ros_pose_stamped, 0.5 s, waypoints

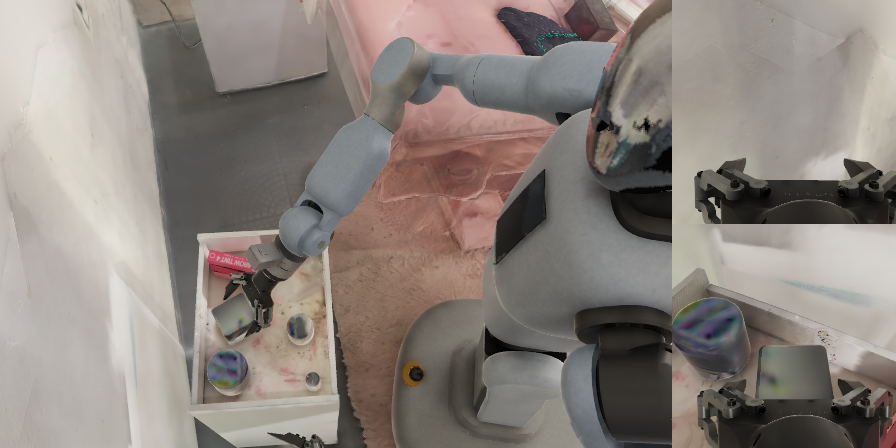R 572 26 48, 49 43 -76, 65 -76 -1, 99. L 417 337 399, 93 -24 -29, -25 -97 1, 103. Camera 291 376 1224, 7 -46 -88, -99 -16 0
right_pose: {position: {x: 0.5719, y: 0.0265, z: 0.0481}, orientation: {x: -0.880, y: -0.326, z: -0.323, w: 0.123}}
right_gripper: {position: 0.0986}
left_pose: {position: {x: 0.4166, y: 0.3372, z: 0.3993}, orientation: {x: 0.796, y: -0.099, z: 0.592, w: 0.077}}
left_gripper: {position: 0.1032}

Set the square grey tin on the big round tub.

right_pose: {position: {x: 0.5736, y: 0.0266, z: 0.0437}, orientation: {x: -0.878, y: -0.328, z: -0.327, w: 0.122}}
right_gripper: {position: 0.0663}
